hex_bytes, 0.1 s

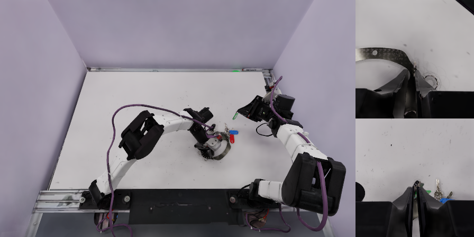R 291 699 466, -41 48 77, 81 58 7, 3. L 160 823 303, 61 50 -61, -72 1 -70, 13. Camera 854, 0 86 52, 100 0 0

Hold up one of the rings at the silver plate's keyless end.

800800800800800800FFF7FD8037FE800800800DE0
